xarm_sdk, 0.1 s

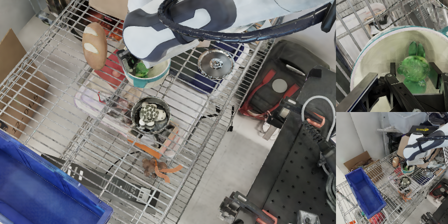R 724 -22 19, 6 15 -99, 36 92 16, 52. Camera 378 373 866, 23 -35 -91, -83 -55 0
arm.set_servo_cartesian([724.3, -21.8, 18.8, 170.6, 0.0, 158.5])
arm.set_gripper_position(498)

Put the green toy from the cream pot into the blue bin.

arm.set_servo_cartesian([720.9, -21.5, 21.6, 170.8, -0.2, 158.8])
arm.set_gripper_position(503)
